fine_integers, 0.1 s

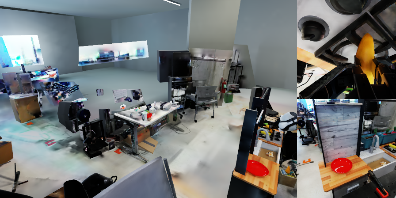R 619 -578 62, 43 -39 -82, 67 74 0, 21. Camera 553 1550 992, 65 -69 -33, -73 -69 0
61898,-57831,6153,9225,23796,-2958,2090

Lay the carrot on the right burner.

62478,-58187,6340,9295,23700,-3041,9
